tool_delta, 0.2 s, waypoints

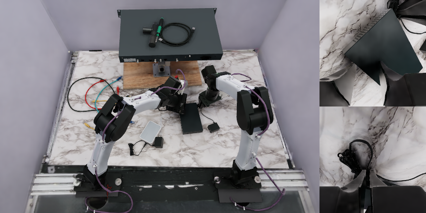R 227 942 534, 7 99 12, 43 8 -90, 7. L 108 931 500, 58 77 28, 78 -41 -47, 40. Camera 965, 0 87 49, 100 0 0

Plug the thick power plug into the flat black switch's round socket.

R494501501501499505493 L492497502501497499501
